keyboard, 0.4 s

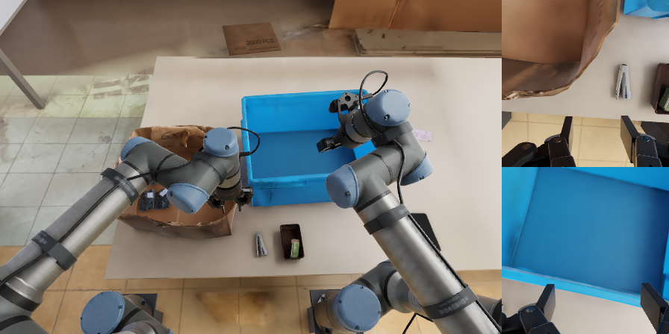R 269 691 519, -6 92 38, 95 -6 30, 77. L -44 800 359, 4 100 -6, 99 -3 13, 45. Camera 1081, 2 84 54, 100 -2 0

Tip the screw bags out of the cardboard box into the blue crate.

R> a81 f17 w48 k4 q13 l3 x13 L> a106 r1 w18 k4 l3
